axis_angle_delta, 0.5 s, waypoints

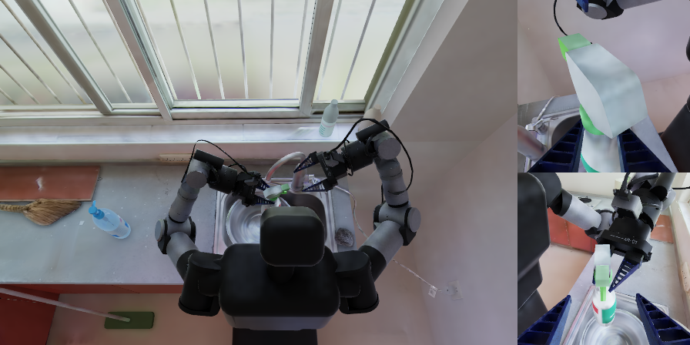R 310 -83 649, -29 91 -31, 95 32 5, 71. L 284 5 562, -20 -90 -38, -97 23 -3, 35. Camera -132 39 1575, 45 2 -89, 0 -100 -2

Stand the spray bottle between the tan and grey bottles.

right position: -2.2 6.5 -2.2; rotation: 0.53 -0.64 0.55 0.5; gripper: 7.0
left position: 0.0 0.0 0.0; rotation: -0.11 -0.18 -0.98 0.1; gripper: 0.0
